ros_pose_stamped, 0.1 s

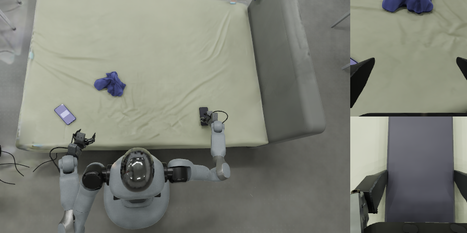R 454 -570 12, 50 3 -87, 5 -100 0, 79. L 297 331 213, 78 -22 -59, -27 -96 1, 98. Camera -7 1 1723, 26 -17 -95, -4 -98 17
right_pose: {position: {x: 0.4537, y: -0.5705, z: 0.0124}, orientation: {x: -0.966, y: -0.026, z: -0.258, w: 0.007}}
right_gripper: {position: 0.0790}
left_pose: {position: {x: 0.2968, y: 0.3306, z: 0.2126}, orientation: {x: 0.883, y: -0.119, z: 0.449, w: 0.064}}
left_gripper: {position: 0.0984}

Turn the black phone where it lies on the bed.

right_pose: {position: {x: 0.4552, y: -0.5706, z: 0.0090}, orientation: {x: -0.966, y: -0.019, z: -0.259, w: 0.001}}
right_gripper: {position: 0.0558}
